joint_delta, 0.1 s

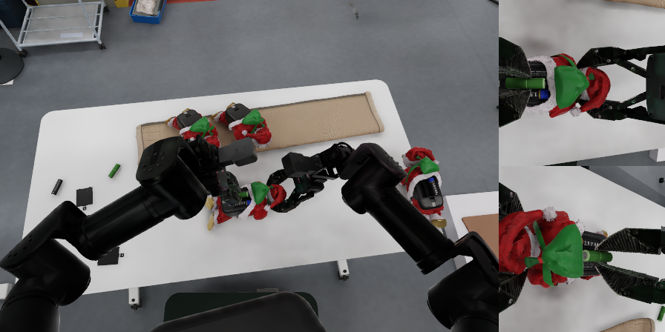R joints -41 -38 52 -85 -4 12 71, 438 -83 61, -13 63 -77, 98 20 0, 48. L joints -51 25 -60 -106 -10 73 -73, 431 7 115, -3 -40 -92, -99 -12 8, 13. Camera 152 -10 922, 41 -2 -91, -1 -100 1

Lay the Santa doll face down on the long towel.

R501503501502501500497457 L504489497511499496507487
